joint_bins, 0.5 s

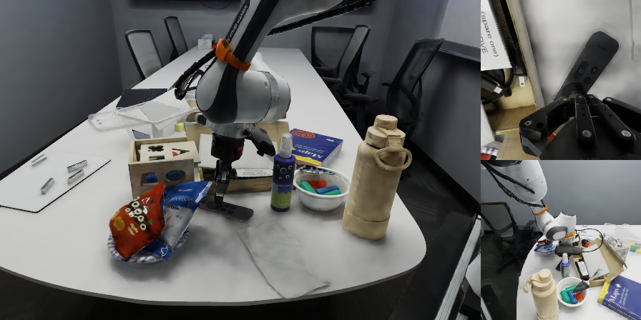R joints 14 32 -3 -124 28 159 -61, 557 111 29, 4 16 -99, -71 69 8, 0. Camera 83 564 452, 60 -67 -44, -74 -68 3

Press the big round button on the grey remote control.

128 128 128 128 131 128 124 0
